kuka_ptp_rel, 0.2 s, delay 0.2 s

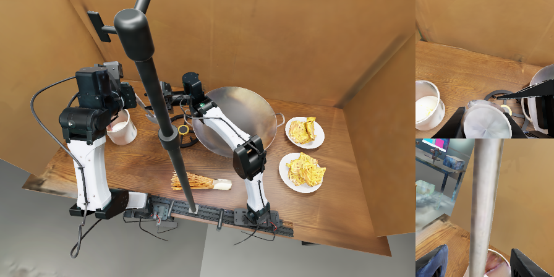R joints 39 116 110 4 -59 -24, 327 214 412, -15 99 -1, 92 15 36, 48. L joints -2 77 126 -79 -6 -9, 288 249 511, 87 7 -49, 13 -99 9, 24. Camera -164 -45 984, 51 3 -86, 6 -100 0

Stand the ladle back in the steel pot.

R: PTP_REL {A1 -2.29, A2 -3.05, A3 -5.06, A4 2.30, A5 -0.38, A6 2.83}
R: GRIP(47.6)
L: PTP_REL {A1 2.57, A2 0.67, A3 0.09, A4 0.32, A5 0.32, A6 0.20}
L: GRIP(0.0)
